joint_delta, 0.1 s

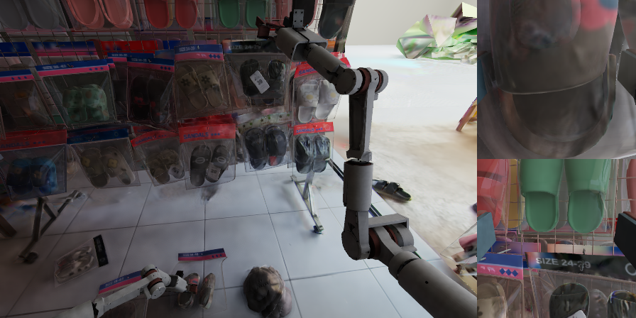R joints 163 -100 -93 -84 15 50 -6, 785 -82 1017, 88 37 30, 38 -92 0, 77. L joints -100 -72 145 -80 -18 52 -42, 538 229 30, 23 -23 -95, -14 -97 20, 78. Torso joints 43. Base. Camera 108 1 1015, 83 1 -55, 1 -100 0

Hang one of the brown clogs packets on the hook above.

R500500500500500500500501 L499497498505497503506460
